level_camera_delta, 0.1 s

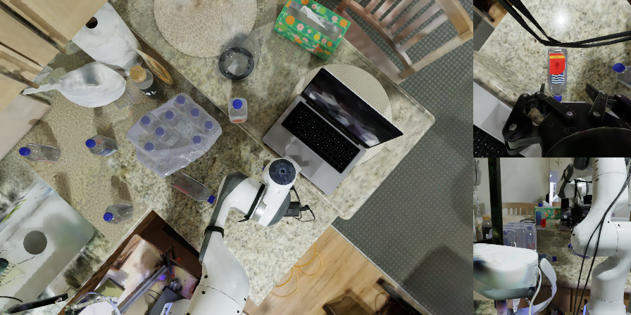R 112 1125 -59, 0 98 -18, -100 -1 -1, 88. Camera 1481, 0 100 5, 100 0 0

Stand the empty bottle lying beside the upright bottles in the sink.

R504510506501497499500
